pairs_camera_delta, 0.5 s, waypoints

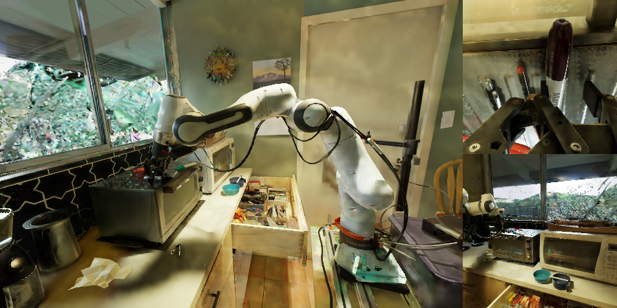R -312 100 757, -35 88 32, -31 21 -93, 43. Camera 515, -5 -98 -22

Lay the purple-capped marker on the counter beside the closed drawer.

position x=-2 y=-3 z=-1 rotation rx=+0.0 ry=-0.1 rz=+0.2 grip=-4
